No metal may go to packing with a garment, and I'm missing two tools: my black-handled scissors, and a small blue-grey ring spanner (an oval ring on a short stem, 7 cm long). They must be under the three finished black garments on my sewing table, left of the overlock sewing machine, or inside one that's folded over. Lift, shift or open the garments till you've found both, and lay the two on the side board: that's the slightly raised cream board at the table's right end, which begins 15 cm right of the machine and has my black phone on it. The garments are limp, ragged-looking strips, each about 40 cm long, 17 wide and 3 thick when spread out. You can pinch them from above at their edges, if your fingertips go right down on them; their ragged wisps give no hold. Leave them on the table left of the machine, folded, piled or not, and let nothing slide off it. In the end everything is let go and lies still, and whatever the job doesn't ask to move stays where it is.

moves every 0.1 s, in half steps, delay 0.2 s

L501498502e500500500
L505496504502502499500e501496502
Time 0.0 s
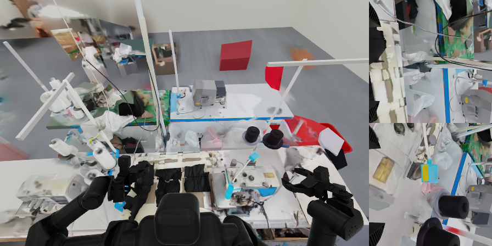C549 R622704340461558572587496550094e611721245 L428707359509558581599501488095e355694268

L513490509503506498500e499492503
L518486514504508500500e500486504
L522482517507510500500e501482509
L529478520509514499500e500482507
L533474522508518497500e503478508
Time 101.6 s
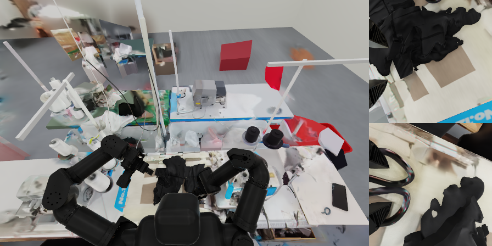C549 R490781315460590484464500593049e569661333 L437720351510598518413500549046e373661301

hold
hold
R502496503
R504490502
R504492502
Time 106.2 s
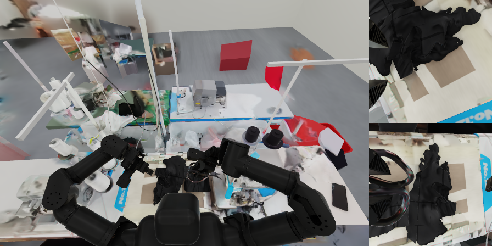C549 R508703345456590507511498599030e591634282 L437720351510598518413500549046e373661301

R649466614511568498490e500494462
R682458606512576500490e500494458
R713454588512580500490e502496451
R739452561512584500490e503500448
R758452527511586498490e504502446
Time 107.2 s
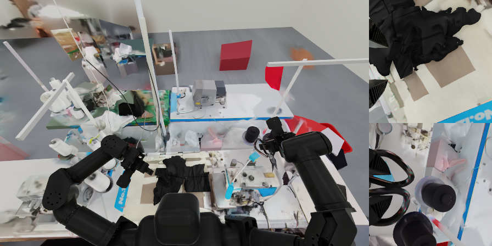C549 R613684366507584553599486509030e592634260 L437720351510598518413500549046e373661301

R672498364500562504490e504514453
R637504369500554504490e501514460
R604506387500542504490e500512467
R572508412500530504490e501510476
R541506446499518503490e500506486
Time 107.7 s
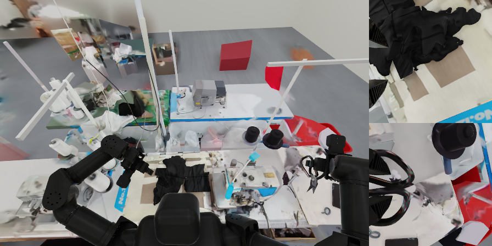C549 R653684335529585544591490459030e592637249 L437720351510598518413500549046e373661301

R517502478501508502490e500502496
R504500495
hold
hold
hold
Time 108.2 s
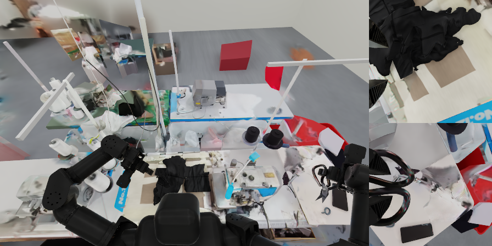C549 R658684328531585542587492452030e593638247 L437720351510598518413500549046e373661301

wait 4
R509508506e505500508
R531532523502502503490e520510521
R561570544506502506490e541524538
R586610555506504506490e556540552
R601646552504504507490e565554563
R608676544501504506490e569568568
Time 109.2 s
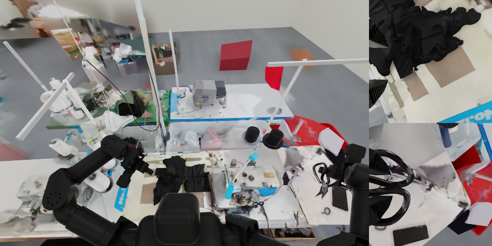C549 R669696337530584546587495450030e599644253 L437720351510598518413500549046e373661301

R608700525499506503490e566580567
R596710503496504500490e557590561
R582710480492500498490e549594552
R561692466490498495490e537590540
R543666459490498495490e526578531
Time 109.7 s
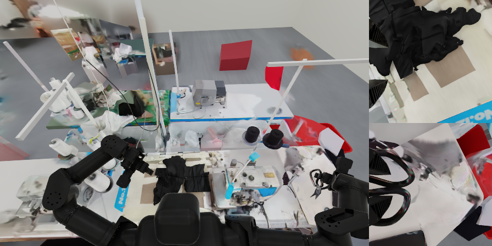C549 R694744343530584546586497449030e613662267 L437720351510598518413500549046e373661301

R528626461491496496490e518562522
R517576471494498499490e510540512
R508528486e503516505
R504504495
hold
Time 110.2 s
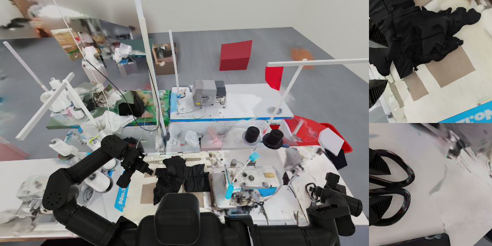C549 R700771337532585542587492451030e619676273 L437720351510598518413500549046e373661301

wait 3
R500504500
R500506500
R500508500
R500508500
R499508498
R501506497
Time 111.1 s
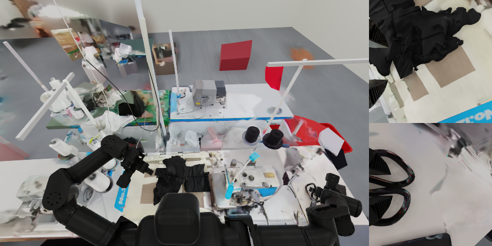C549 R701772337532585542587492451030e619677273 L437720351510598518413500549046e373661301

R501508497
R500508500
R500508500
R500510500
R500510500
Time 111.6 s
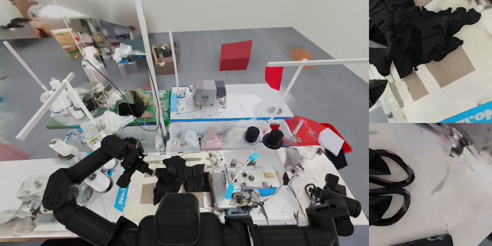C549 R701773337532585542587492451030e619677273 L437720351510598518413500549046e373661301

R499508498
R499508498
R499510498
R499510498
R499510498
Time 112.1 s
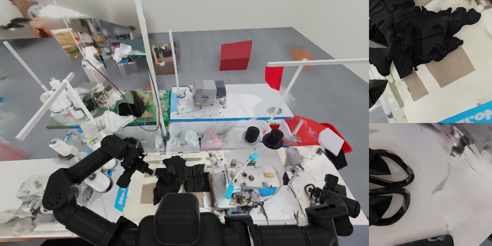C549 R701775337532585542587492451030e619678273 L437720351510598518413500549046e373661301

R501510497
R501508497
R501508497
R499510498
R499510498
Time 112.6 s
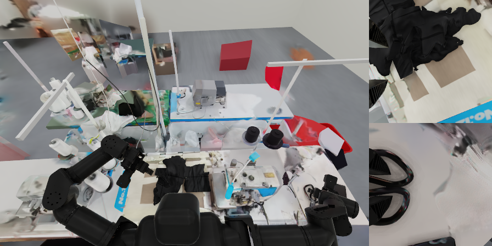C549 R701776337532585542587492451030e619679273 L437720351510598518413500549046e373661301

R499512498
R498514497
R500500500
R500500500500500500490
hold
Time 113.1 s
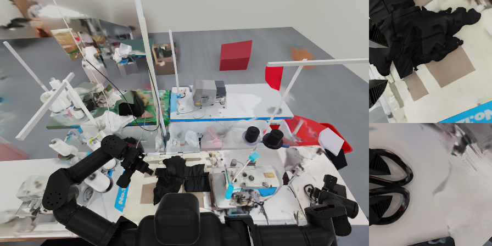C549 R701776337532585542587492451030e619680273 L437720351510598518413500549046e373661301

hold
hold
hold
R498502501500500500519
R498502501500500500519
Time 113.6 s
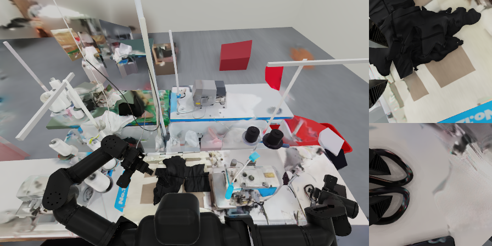C549 R701776337532585543587492451030e619680273 L437720351510598518413500549046e373661301

R500502500500500500516
R499502498500500500507
hold
hold
hold
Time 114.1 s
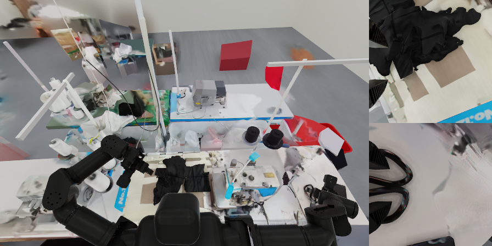C549 R701776337532585543587492451046e619677272 L437720351510598518413500549046e373661301

hold
R487464482
R473428465
R474408450494500501500
R468418449488500507500
R469416454488500507500
R472412456489498505500
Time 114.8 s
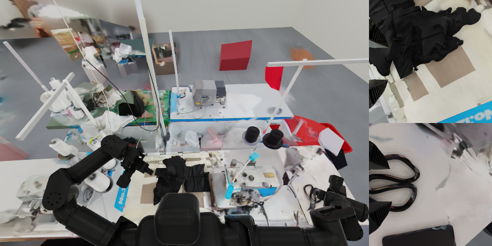C549 R696761328531587539587492451047e614663268 L437720351510598518413500549046e373661301

R471414454487498506500
R473414453487500506500
R474414455489500505500
R473414453487498506500
R473414453487498506500
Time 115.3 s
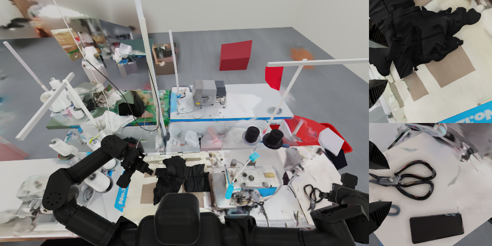C549 R689738316526592530587491452047e605647265 L437720351510598518413500549046e373661301

R476412454489500505500
R487448472492500503500
R497482492
hold
hold
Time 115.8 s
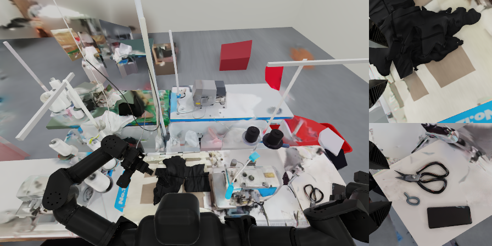C549 R684723307522595523588491453047e598639265 L437720351510598518413500549046e373661301

hold
hold
hold
hold
hold
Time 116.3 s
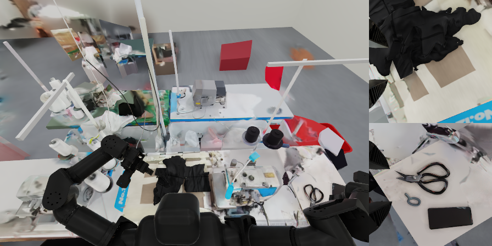C549 R684723307522595523588491453047e598639266 L437720351510598518413500549046e373661301

hold
hold
hold
hold
hold
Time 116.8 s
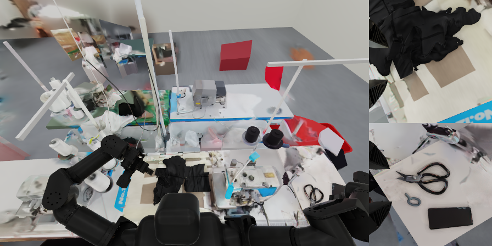C549 R684723307522595523588491453047e598639266 L437720351510598518413500549046e373661301

hold
